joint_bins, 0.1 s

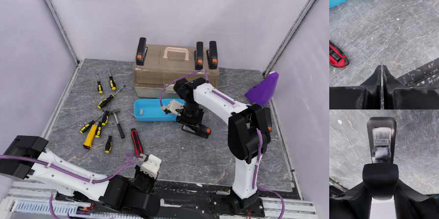R joints 33 114 92 -71 1 -39, 294 -139 95, -4 -4 -100, 95 -30 -3, 29. L joints -100 77 37 -18 -65 -55, 91 23 118, 84 -38 -38, -42 -91 -2, 0. Camera -127 -19 854, 55 3 -83, 7 -100 1

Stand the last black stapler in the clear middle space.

130 127 127 128 128 145 0 128 128 128 128 128 128 0
